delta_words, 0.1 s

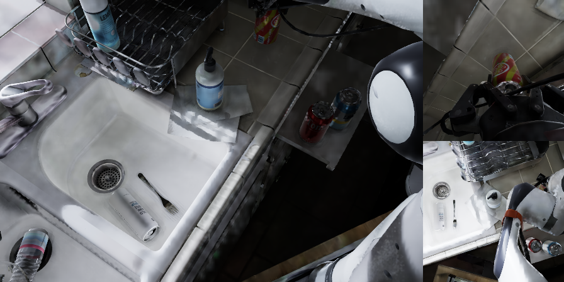R 151 613 728, -3 97 25, -99 1 -14, 66. Camera 754, 0 87 50, 100 0 0

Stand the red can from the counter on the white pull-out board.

R right 0 tipaway 0 close 1
